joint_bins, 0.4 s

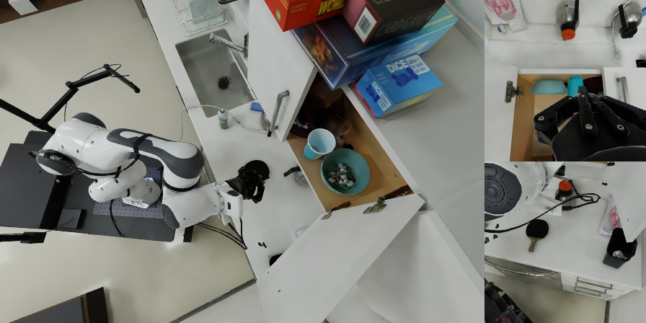R joints -50 -16 33 -110 65 126 -73, 645 -16 578, 73 44 -52, -51 86 2, 0. Camera 576 -192 1296, -2 31 -95, 100 6 0

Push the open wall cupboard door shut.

129 106 108 106 138 114 116 1
